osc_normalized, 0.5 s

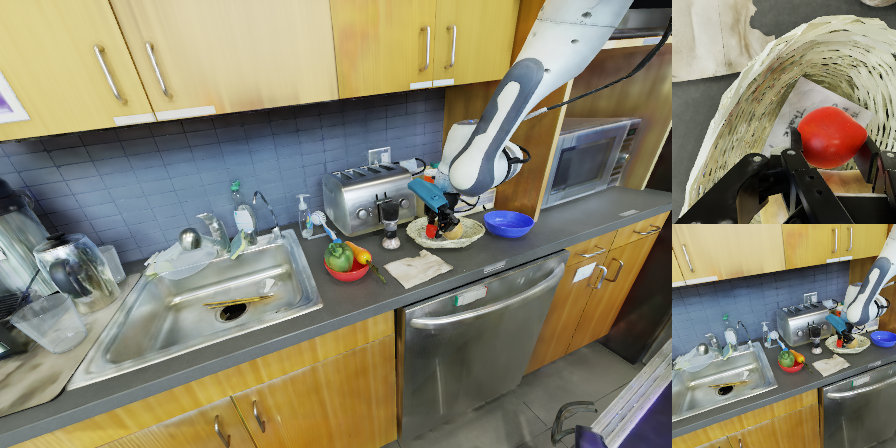R 582 -20 47, 25 0 -97, 95 -18 25, 42. Camera 77 559 451, 82 -38 -43, -46 -88 -12

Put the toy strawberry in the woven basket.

[0.000, 0.000, 0.000, 0.000, 0.000, 0.000, 0.96]
